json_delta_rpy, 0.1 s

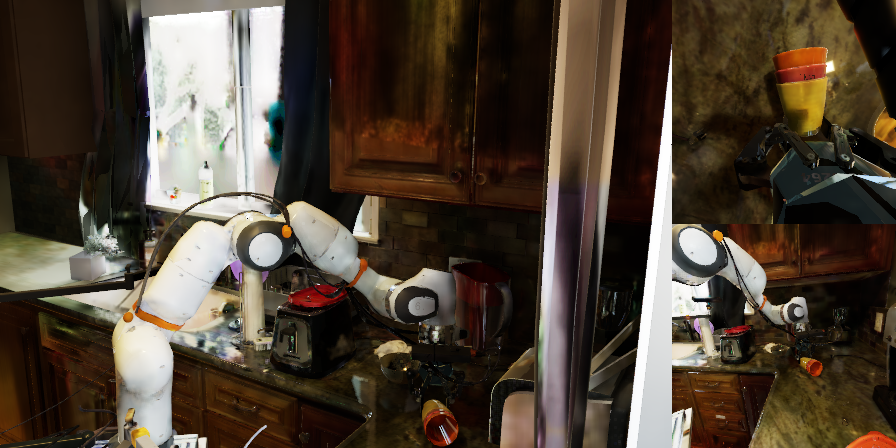R 661 88 39, -3 -17 -99, -96 27 -2, 57. Camera 224 -1252 810, 14 97 -22, 99 -14 0

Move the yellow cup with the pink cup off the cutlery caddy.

{"arm": {"position": {"x": 0.1, "y": -0.5, "z": -0.3}, "rotation": {"roll": -0.3, "pitch": -0.2, "yaw": 0.0}, "grip": 0.27}}
